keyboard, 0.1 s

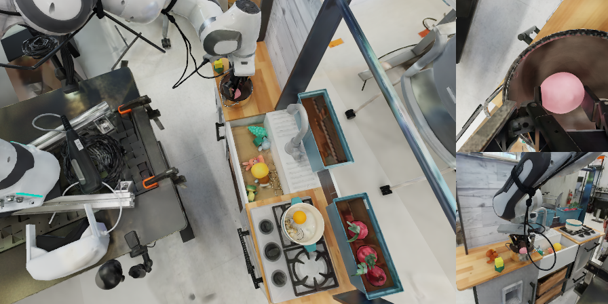R 29 847 524, -8 98 -19, 62 20 76, 45. Camera 883, 0 95 32, 100 0 0

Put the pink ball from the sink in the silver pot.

> x41
